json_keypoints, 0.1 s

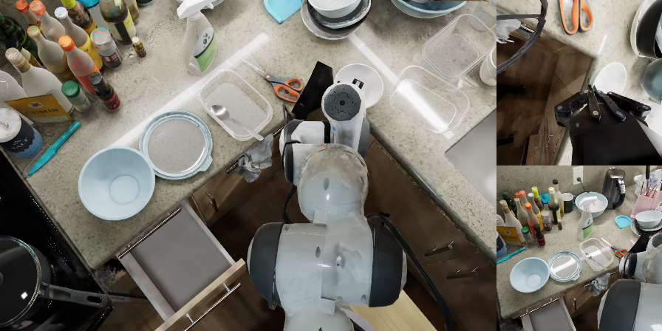R 460 -539 55, 16 -40 -90, 34 -84 43, 4. Camera 221 -22 1258, 22 -17 -96, -62 -78 0
{"arm": {"points": [441.5, -491.0, 162.9, 455.9, -529.0, 49.3, 464.2, -549.4, 59.8]}}

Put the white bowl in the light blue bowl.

{"arm": {"points": [440.6, -481.0, 212.7, 456.0, -521.0, 100.2, 463.0, -538.0, 109.1]}}
